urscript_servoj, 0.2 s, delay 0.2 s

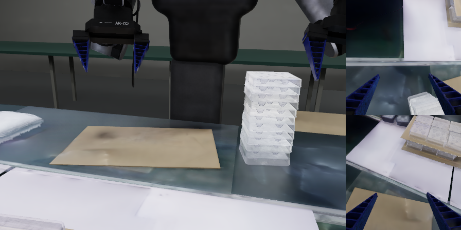R joints -15 -21 11 -146 -20 97 -80, 385 -134 225, 68 27 -68, 40 -91 4, 99. L joints -16 39 18 -128 46 101 68, 408 311 227, 57 -12 -81, 0 -99 15, 98. Camera 942 138 318, -92 -23 -31, -24 97 1
servoj([-0.2601, -0.3705, 0.1854, -2.5407, -0.3527, 1.6976, -1.3999]) # right
rq_move(10) # right
servoj([-0.2755, 0.6764, 0.3151, -2.2305, 0.8057, 1.7567, 1.1946]) # left
rq_move(12) # left

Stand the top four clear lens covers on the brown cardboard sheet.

servoj([-0.3637, -0.3784, 0.3133, -2.5726, -0.3809, 1.8289, -1.3630]) # right
rq_move(24) # right
servoj([-0.3915, 0.7908, 0.2361, -2.1507, 0.9298, 1.8865, 0.9408]) # left
rq_move(24) # left
